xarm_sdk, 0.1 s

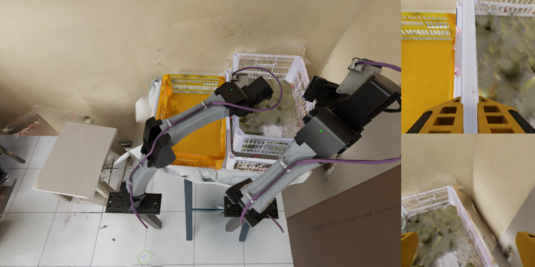R 194 -365 497, 85 -38 -37, -41 -91 0, 93. L 334 -149 256, 69 -6 -72, -2 -100 6, 6. Camera -192 -23 933, 49 0 -87, 3 -100 2
right.set_servo_cartesian([194.4, -364.7, 496.6, 179.6, -68.5, -23.7])
right.set_gripper_position(850)
left.set_servo_cartesian([333.8, -149.2, 255.5, 175.5, -43.8, 1.9])
left.set_gripper_position(58)

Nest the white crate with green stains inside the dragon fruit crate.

right.set_servo_cartesian([194.6, -364.9, 496.4, 179.5, -68.6, -23.6])
left.set_servo_cartesian([335.2, -153.2, 225.4, 180.4, -43.3, -1.5])
left.set_gripper_position(0)
